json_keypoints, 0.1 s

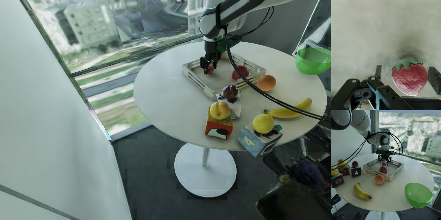R 771 28 23, -1 0 -100, -28 96 0, 70. Camera 156 509 496, 68 -22 -70, -41 -91 -12
{"arm": {"points": [772.2, 27.8, 142.6, 784.2, -15.0, 22.4, 758.7, 70.9, 22.7]}}

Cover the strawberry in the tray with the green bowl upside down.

{"arm": {"points": [770.5, 26.6, 182.2, 782.7, -17.2, 62.4, 758.0, 69.1, 62.0]}}
